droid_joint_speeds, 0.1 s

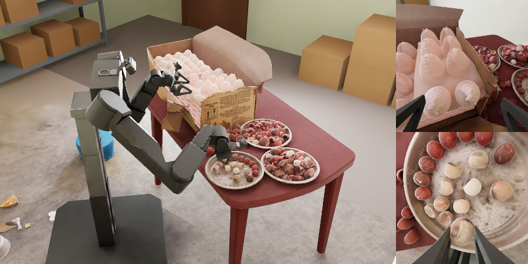R joints -53 33 65 -97 -74 -57 69, 480 -139 87, 21 22 -95, -1 -97 -23, 29. L joints 6 -8 6 142 9 2 -80, 360 240 264, 93 1 -37, 0 -100 -1, 99. Camera 172 -1542 1217, 11 82 -56, 99 -13 0

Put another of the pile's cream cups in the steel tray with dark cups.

[0.15, 0.10, 0.00, 0.02, 0.03, 0.23, -0.13, 0.76, 0.00, 0.00, 0.00, 0.00, 0.00, 0.00, 0.00, 0.01]
